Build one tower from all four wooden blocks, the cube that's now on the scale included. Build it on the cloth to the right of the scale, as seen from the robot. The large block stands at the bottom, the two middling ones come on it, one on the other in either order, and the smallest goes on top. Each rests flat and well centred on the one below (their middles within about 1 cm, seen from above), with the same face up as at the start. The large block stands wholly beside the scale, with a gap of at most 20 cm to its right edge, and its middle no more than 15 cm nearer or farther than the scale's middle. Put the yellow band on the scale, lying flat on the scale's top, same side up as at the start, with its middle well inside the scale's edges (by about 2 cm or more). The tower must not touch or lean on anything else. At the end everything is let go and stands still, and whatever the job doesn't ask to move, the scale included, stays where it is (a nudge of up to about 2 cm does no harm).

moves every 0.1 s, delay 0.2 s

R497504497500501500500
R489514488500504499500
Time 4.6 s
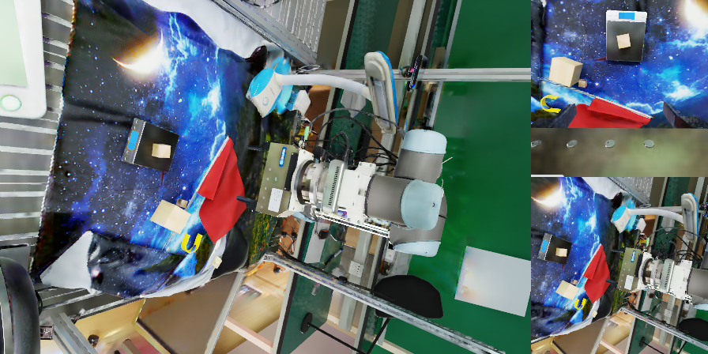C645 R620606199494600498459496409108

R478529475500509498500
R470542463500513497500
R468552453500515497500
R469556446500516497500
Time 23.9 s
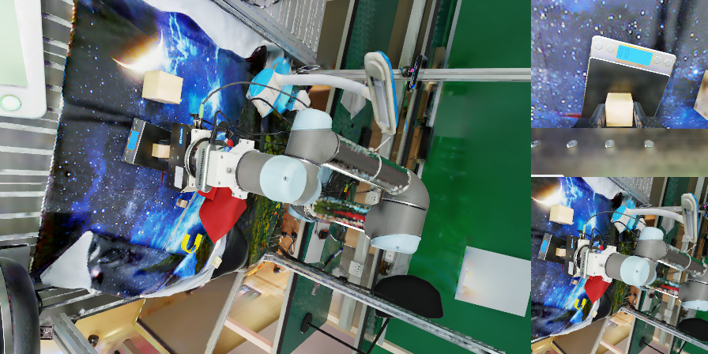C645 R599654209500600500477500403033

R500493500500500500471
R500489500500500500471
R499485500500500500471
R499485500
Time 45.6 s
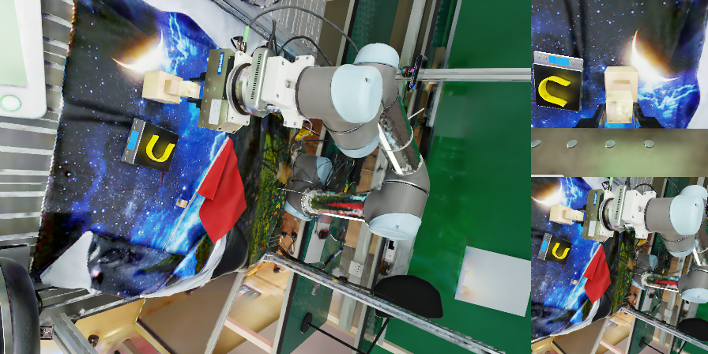C645 R605629244500600500471500404030

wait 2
R500507500
R500513500
R500516500
R500512500
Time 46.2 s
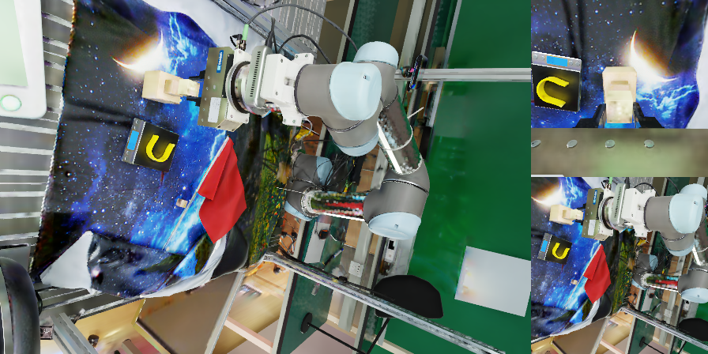C645 R605630244500600500471500404030

R500508500
R500504500
R500503500
R500502500500499500519
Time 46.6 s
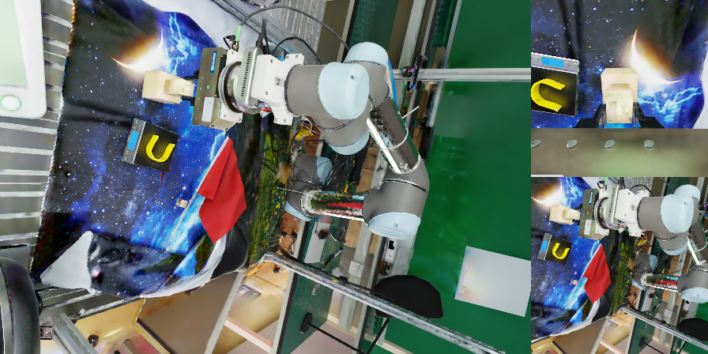C645 R605634244500600500471500404030

R500501500500499500519
R500501500500499500515
hold
hold
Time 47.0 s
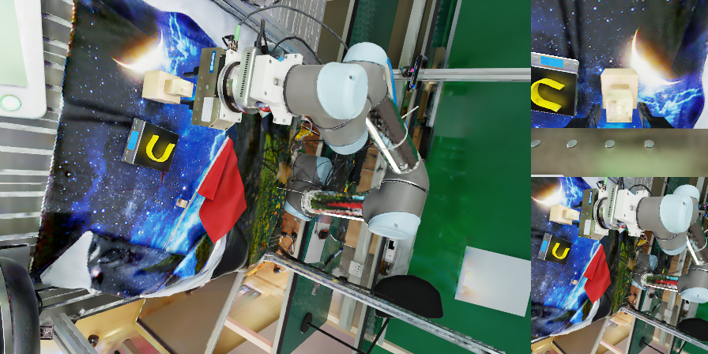C645 R605634245500600500472500404047

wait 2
R500494500
R500488499
R500483500
R500485500
R500485497500502500500
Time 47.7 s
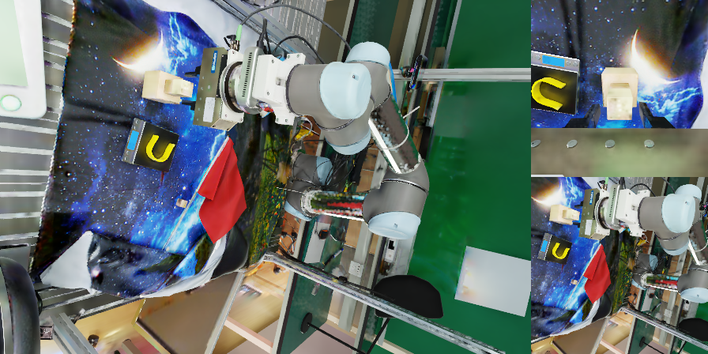C645 R605633244500600500472500404048

R501486493500505500500
R501484491500506500500
R501484490500506500500
R501483491500506500500
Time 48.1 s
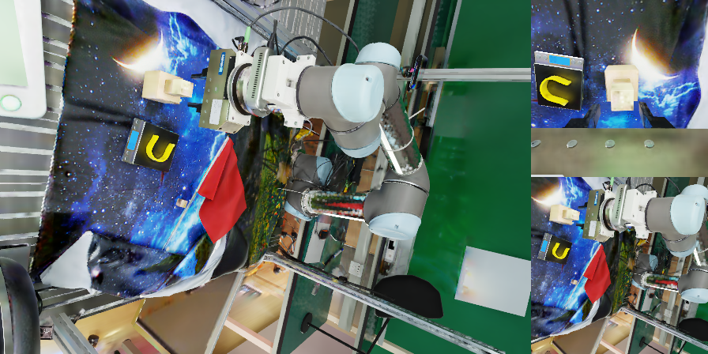C645 R606628243500600499468499405048

R500488493501504500500
R500493497
R500497499
R500498500
